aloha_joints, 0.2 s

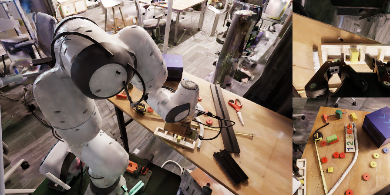R joints -9 -5 -20 -159 -3 155 -31, 345 -189 32, 1 -1 -100, -7 100 -1, 51. Camera -183 -295 781, 64 36 -68, 48 -88 -1
[-0.163, -0.091, -0.354, -2.767, -0.060, 2.702, -0.535, 0.61]

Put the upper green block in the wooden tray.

[-0.168, -0.130, -0.348, -2.765, -0.083, 2.663, -0.510, 0.60]
